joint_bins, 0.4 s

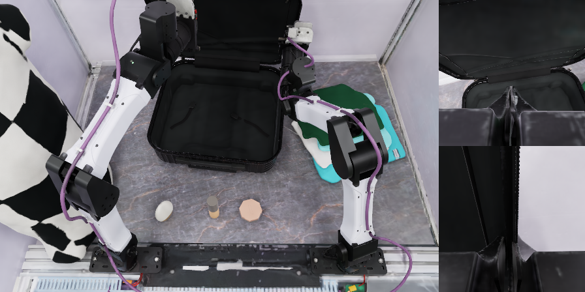R joints 20 120 82 64 24 -12, 590 -171 320, 92 -10 39, -11 -99 1, 7. L joints -27 99 111 -23 -10 -1, 478 98 417, 94 -28 -20, -29 -96 0, 0. Camera -171 5 969, 49 4 -87, 1 -100 -4

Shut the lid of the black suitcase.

132 122 111 143 132 124 0 128 128 128 128 128 128 0
